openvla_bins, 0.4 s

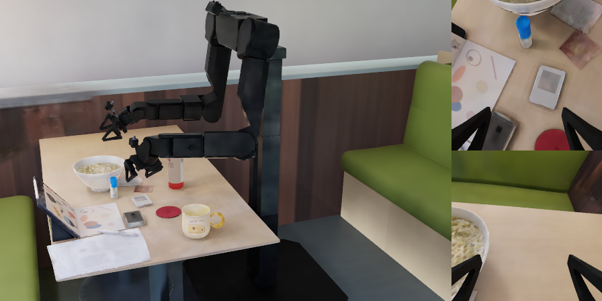R -509 -72 2243, -84 55 1, -30 -47 83, 99. L -317 95 1940, -43 69 58, 70 -15 70, 82. Base. Camera 879, 0 -94 -34

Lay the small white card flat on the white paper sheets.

128 128 128 128 128 128 253 132 135 142 123 162 125 209 128 128 128
